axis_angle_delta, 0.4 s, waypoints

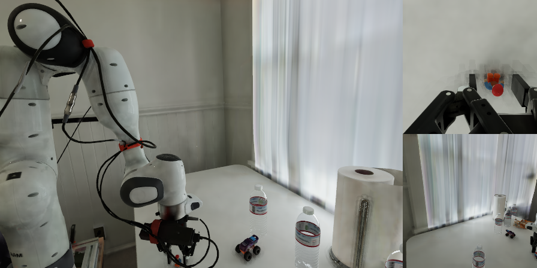R 330 -22 17, 0 0 -100, -81 58 0, 48. Camera 220 -557 523, 37 91 -19, 92 -38 -6

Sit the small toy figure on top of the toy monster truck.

position: 0.0 0.0 -0.1; rotation: 0.27 0.77 -0.58 0.4; gripper: 4.8
